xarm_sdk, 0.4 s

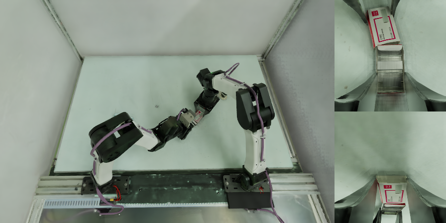R 359 -143 13, 1 -1 -100, -64 -77 0, 41. L 272 -65 22, 56 -71 -43, -78 -62 0, 37. Camera -104 35 867, 48 0 -88, -1 -100 -1
right.set_servo_cartesian([359.2, -143.2, 12.8, 179.9, -0.6, -39.5])
right.set_gripper_position(405)
left.set_servo_cartesian([271.5, -65.5, 22.1, 179.7, -64.2, -51.4])
left.set_gripper_position(367)

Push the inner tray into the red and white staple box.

right.set_servo_cartesian([361.2, -143.2, 10.0, 179.8, -0.6, -39.2])
right.set_gripper_position(383)
left.set_servo_cartesian([275.1, -68.5, 19.3, 180.0, -63.1, -52.0])
left.set_gripper_position(344)
